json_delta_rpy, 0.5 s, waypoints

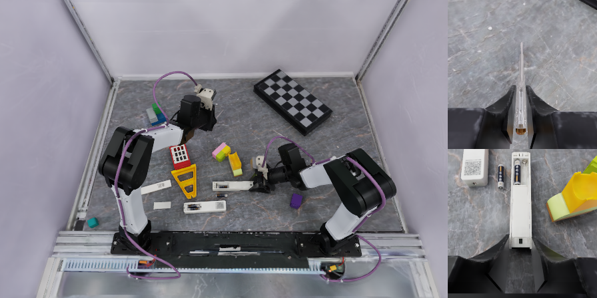R 209 -61 22, -2 90 -44, 100 2 -1, 29. L 460 83 83, 72 -44 -54, -44 -89 14, 13. Camera -161 7 953, 49 3 -87, 1 -100 -3

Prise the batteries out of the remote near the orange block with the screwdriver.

{"right": {"position": {"x": 2.3, "y": -0.3, "z": -0.9}, "rotation": {"roll": -0.7, "pitch": 0.0, "yaw": -0.4}, "grip": 0.21}, "left": {"position": {"x": 19.6, "y": 15.8, "z": -46.4}, "rotation": {"roll": -1.8, "pitch": -19.5, "yaw": -0.5}, "grip": 0.00}}
